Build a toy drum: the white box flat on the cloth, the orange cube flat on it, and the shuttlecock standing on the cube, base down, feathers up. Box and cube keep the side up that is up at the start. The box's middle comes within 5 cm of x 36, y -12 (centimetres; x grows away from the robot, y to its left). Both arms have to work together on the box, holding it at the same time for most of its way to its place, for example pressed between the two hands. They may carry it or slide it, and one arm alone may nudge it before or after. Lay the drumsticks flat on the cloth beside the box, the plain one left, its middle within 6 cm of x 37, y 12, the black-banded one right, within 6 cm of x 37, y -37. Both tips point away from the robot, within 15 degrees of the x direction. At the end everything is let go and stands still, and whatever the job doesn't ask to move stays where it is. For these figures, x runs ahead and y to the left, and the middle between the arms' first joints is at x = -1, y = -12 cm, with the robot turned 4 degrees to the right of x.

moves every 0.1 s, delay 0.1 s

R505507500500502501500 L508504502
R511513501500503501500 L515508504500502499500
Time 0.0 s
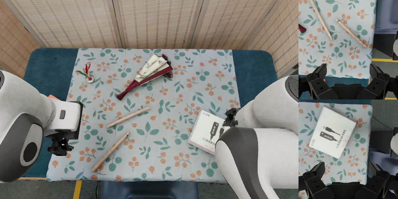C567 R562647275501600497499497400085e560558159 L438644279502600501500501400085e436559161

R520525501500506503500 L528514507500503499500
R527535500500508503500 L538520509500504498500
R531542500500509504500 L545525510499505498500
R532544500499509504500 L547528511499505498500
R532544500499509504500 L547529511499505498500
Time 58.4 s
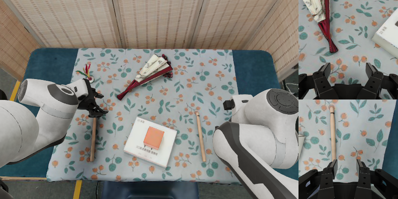C567 R573676286501600500600499505038e562551185 L446690324551583522538501408071e436557229

L465520540506487487500
L465520540506486487500
L464521540507486488500
L464521540508486488500
L463521541508487488500
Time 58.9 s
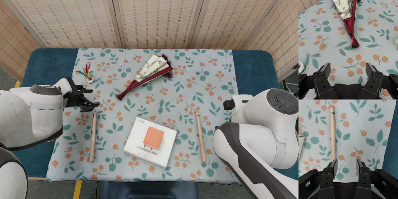C567 R573676286501600500600499505038e562551185 L433694335557574537555500417071e431562239

L463521540509487489500
L462521541509486489500
L463520539509487490500
R500500502 L473517532507490492500
R500499502 L476516529507492493500
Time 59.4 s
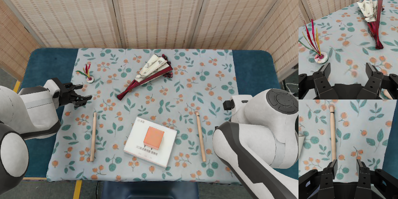C567 R573676286501600499600499505038e562551186 L419699346556562555570500429071e424569248

R500499502 L480514527507493494500
R500499502 L481513526507493495500
R500499502 L482513523506494495500
L486511520505495496500
L488510518505496496500
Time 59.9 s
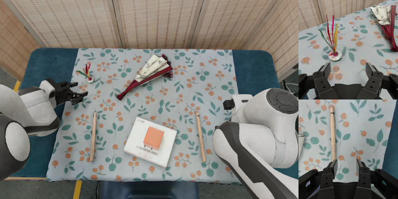C567 R573676286501600500600499505038e562551186 L413701351554557562575499434071e421574252

L490510517505496497500
L490509516505496497500
L490510516505497497500
L490510515505497497500
L490509515505497497500
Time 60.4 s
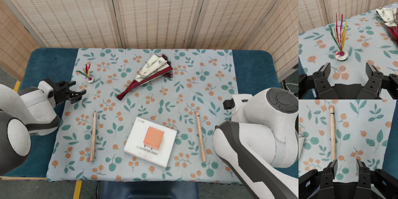C567 R573676286501600500600499505038e562551186 L410702354553554566578500438071e419576254

L493509513504498497500
L495508511504498498500
L497507510503499498500
L498506510503499498500
L498506510503499498500
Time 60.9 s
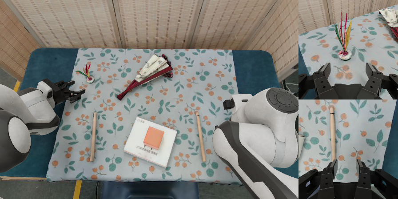C567 R573676286501600500600499505038e562551186 L409703354552553567579500439071e418577255

L498506509503499498500
L498507508
L498506505
L499503503
hold
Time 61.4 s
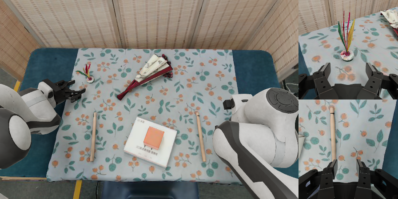C567 R573676286501600500600499505038e562551186 L408705356553550569580500439071e417579256

L501498501
L501497500
L501498499
L500498498
L500498498
L500498498
L500498498
L500498498
L500498498
L500498498
L500499498
L500499498
L501499498
L501500498
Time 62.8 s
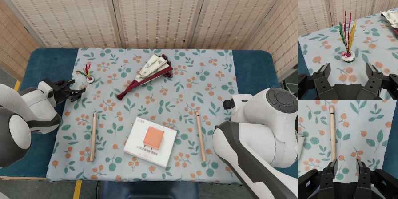C567 R573676286501600500600499505038e562551186 L408705357553549569579500439071e417580257

L500500498
hold
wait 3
L504504506
L509508512
L515513520
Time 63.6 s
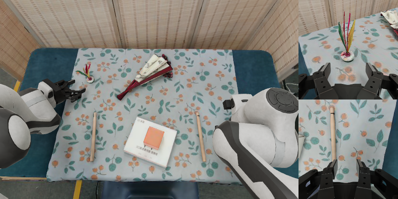C567 R573676286501600500600499505038e562551186 L408704357553549569579500439071e417579257

L518516526
L518519529
L515521528
L511521526
L507519523
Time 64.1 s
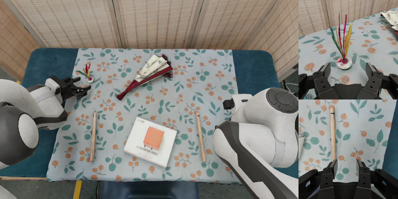C567 R573676286501600500600499505038e562551186 L415706362553550569579500439071e419581259

L504516519
L504515518
L504514517
L505514517
L505514517
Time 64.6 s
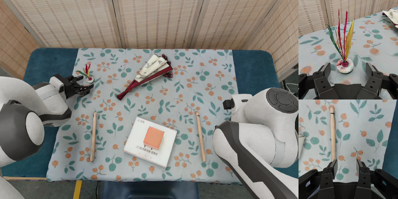C567 R573676286501600500600499505038e562551186 L416709365553550569579501439071e420584261

L506513516
L504512514
L503511513
L501510511
L501510510
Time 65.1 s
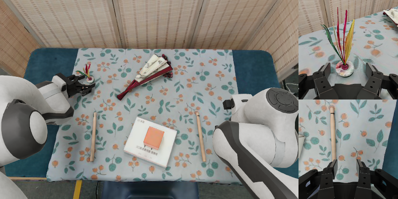C567 R573676286501600500600499505038e562551186 L418710367553550569579501438071e420586263

L501510510499499499460
L501510510499499499460
L501509509499499500460
L500507506499499500460
L500504504500500500460
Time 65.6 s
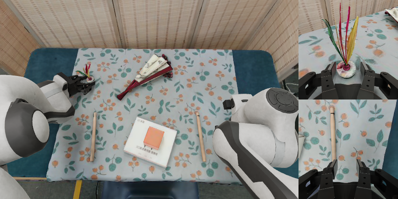C567 R573676286501600500600499505038e562551186 L418712370553550569579500439041e420588264

L500500501500500500460
L501501499500500500464
L501500498500500500464
L501500498500500500464
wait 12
L501492498
L501483498
L507472491500503500490
L513462484500505500490
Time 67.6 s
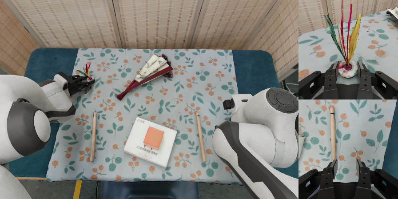C567 R573676286501600500600499505038e562551186 L418712370552550569580500440036e420588264

L521458473500508500490
L526458463500510500490
L530462456499512500490
L532465452500512499490
L533468451500513499490
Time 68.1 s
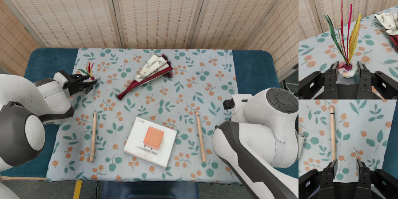C567 R573676286501600500600499505038e562551186 L426702363558551563573501432036e423579258

L534469450500513498490
L534470450501513499490
L534470450501513499490
L534471450502513499490
L534471450502513499490
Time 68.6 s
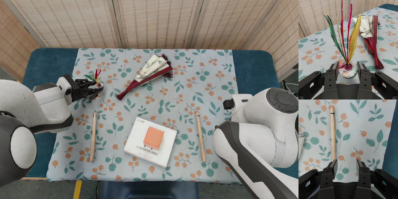C567 R573676286501600500600499505038e562551186 L438697350566551554564499423036e426571250

L534472450502514499490
L533473450502514500490
L533473450503514500490
L533473450503513500490
L534474449503513499490
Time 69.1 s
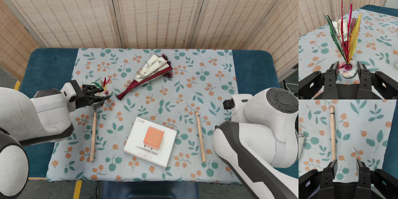C567 R573676286501600500600499505038e562551186 L448692338573551546554499416036e428565243

L534474449502513499490
L534475449502514499490
L533475449502514499490
L533475449502514499490
L532475449503513499490
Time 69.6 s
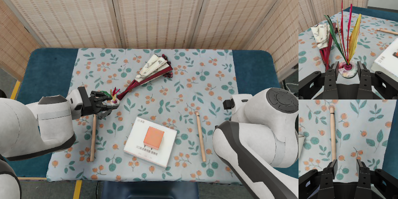C567 R573676286501600500600499505038e562551186 L461687324578551535542498409036e431560235

L532476449503513499490
L532476449502513499490
L532476449502514499490
L532477449502514499490
L532477449502513499490
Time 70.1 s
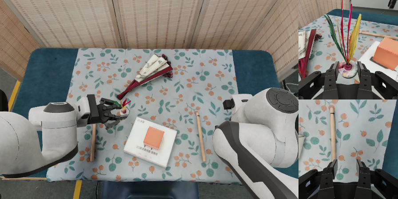C567 R573676286501600500600499505038e562551186 L474682309583551523527499404036e435555225

L530478451501512499490
L522481460501510499490
L518482463501509499490
L515483467501508499490
L514484468500507499490
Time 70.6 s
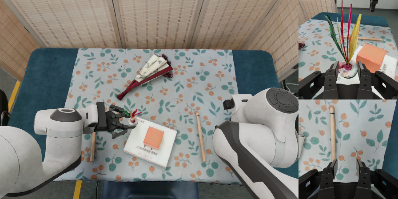C567 R573676286501600500600499505038e562551186 L482679300585551516518500402036e437553218

L513485470500507499490
L510487474500506499490
L509488477500505499490
L507488478499504499490
L507489478499504499490
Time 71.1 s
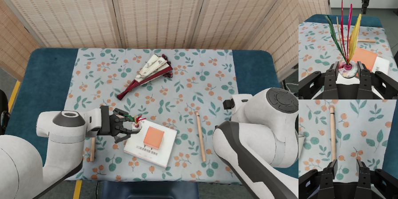C567 R573676286501600500600499505038e562551186 L486677295585551512513501401036e438552213

L507489478499505499490
L507489478499505499490
L507489480500505499490
L505490482500504499490
L503491484500503499490
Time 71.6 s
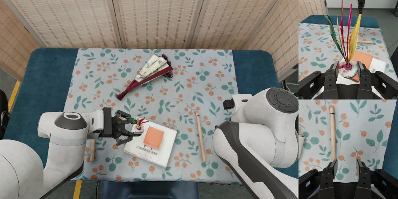C567 R573676286501600500600499505038e562551186 L489676292586551509510501401036e438552211

L501491485
L501492486
L501492487
L501492487
L500493488
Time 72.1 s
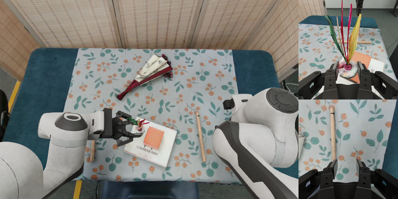C567 R573676286501600500600499505038e562551186 L489675290586551508509501400036e438551210

L499494492
L499496496
L499498499
hold
L499501502
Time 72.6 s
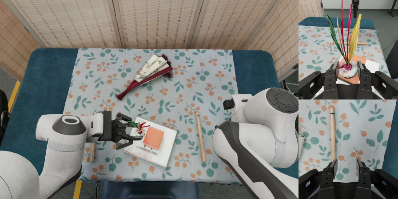C567 R573676286501600500600499505038e562551186 L489673288586550507508501400036e438551206

L499502502
L499502502
L499502502
L499502502
L499502502
L500502501
L500502501
L500502501
L500501502
L500500502
L500499502
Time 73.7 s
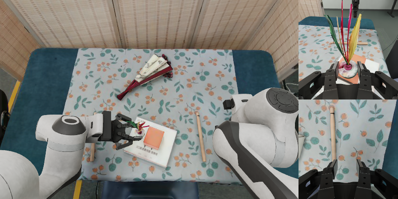C567 R573676286501600500600499505038e562551186 L489674287586550507508500400036e438551207

L500499502
hold
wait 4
L507500498
L514501497
L526503494
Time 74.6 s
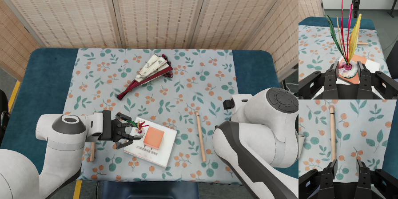C567 R573676286501600500600499505038e562551186 L489674288586550507508500400036e438551207

L538505492
L540512491
L536519492
L524524494
L515526497500498503490
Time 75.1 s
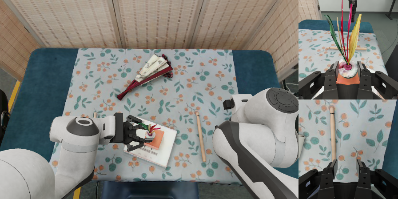C567 R573676286501600500600499505038e562551186 L501676285588548505506500400036e440551210

L507524500500498503490
L504521503501498503490
L504517503501498502490
L504514503
L503510503
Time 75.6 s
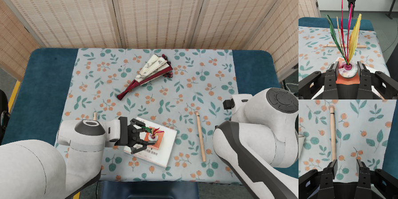C567 R573676286501600500600499505038e562551186 L502681284588548506507499400036e441552215

L503507503501499503490
L503505503501499503490
L503504502501498503490
L502504501501498503529
L502505501501498503529
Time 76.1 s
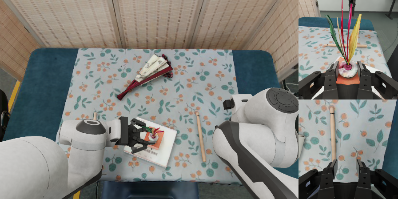C567 R573676286501600500600499505038e562551186 L503682285587548506507499400036e441553217

L503504500501499502529
L503503499500500502522
L502502499500500501514
L500501499500500500505
hold
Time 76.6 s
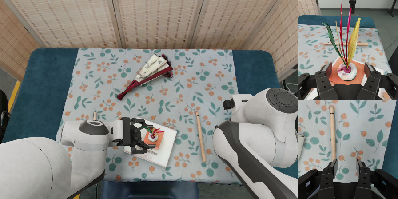C567 R573676286501600500600499505038e562551186 L503683285586550507508500400065e442553217

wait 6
L492494500
L485489499
L470478498
L457468495
L449458492
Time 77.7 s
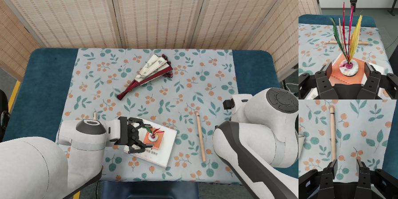C567 R573676286501600500600499505038e562551186 L499683286586550507507501400065e441553215

L446452490
L455456488
L465463487
L481475486
L492484487
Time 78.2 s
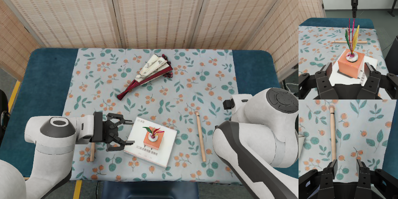C567 R573676286501600500600499505038e562551186 L482671286586550509508503400065e437550203

L498491488497501500500
L499494489497501500500
L499494490497501500500
L499494491497501500500
L499494493
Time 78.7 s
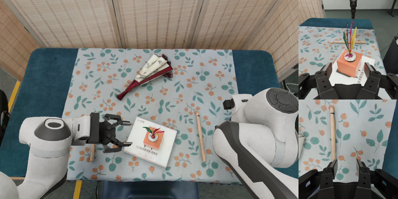C567 R573676286501600500600499505038e562551186 L481669284586550507508501400065e437550199

L499495496
L498496498
L499498499
hold
hold
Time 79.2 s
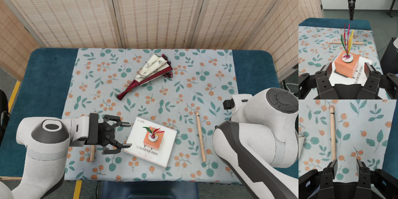C567 R573676286501600500600499505038e562551186 L481667283586550507508500400065e437550196

hold
hold
hold
hold
hold
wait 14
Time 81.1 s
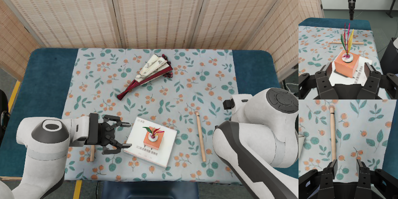C567 R573676286501600500600499505038e562551186 L481667283586550507508500400065e437550196

hold
hold
hold
hold
hold
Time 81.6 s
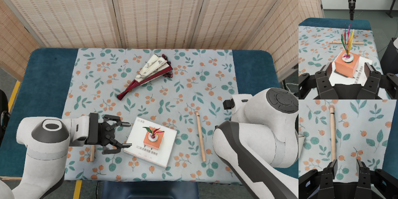C567 R573676286501600500600499505038e562551186 L481667283586550507508500400065e437550196

hold
hold
hold
hold
hold
